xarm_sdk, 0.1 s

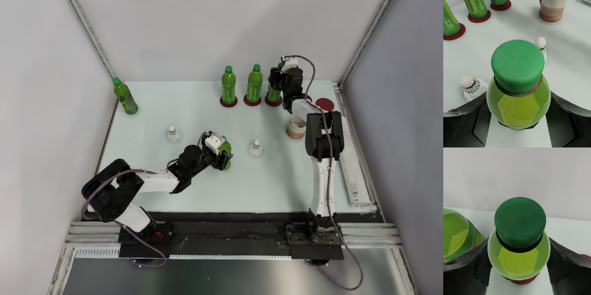R 665 -221 140, 97 16 -20, 15 -99 -3, 66. L 297 20 116, 70 -68 -22, -69 -72 0, 66. Camera -178 4 939, 51 3 -86, 1 -100 -2
right.set_servo_cartesian([665.1, -221.0, 139.8, -172.4, -78.2, 1.4])
right.set_gripper_position(652)
left.set_servo_cartesian([297.3, 19.9, 116.1, -179.1, -77.5, -44.8])
left.set_gripper_position(650)

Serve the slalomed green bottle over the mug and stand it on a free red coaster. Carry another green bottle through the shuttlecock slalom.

right.set_servo_cartesian([667.2, -221.5, 135.0, -180.3, -78.8, 11.2])
right.set_gripper_position(244)
left.set_servo_cartesian([297.3, 19.8, 116.1, -179.1, -77.5, -44.8])
left.set_gripper_position(242)
